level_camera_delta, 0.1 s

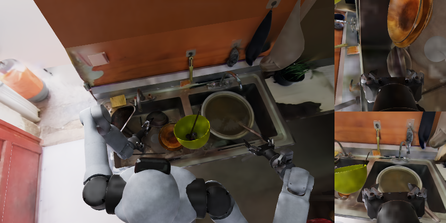R 430 993 302, -25 58 78, 95 -2 32, 90. L -112 1303 505, 50 40 77, -22 91 -34, 89. Camera 1409, -1 91 41, 100 1 0

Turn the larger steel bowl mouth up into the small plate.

L505488505503500498501
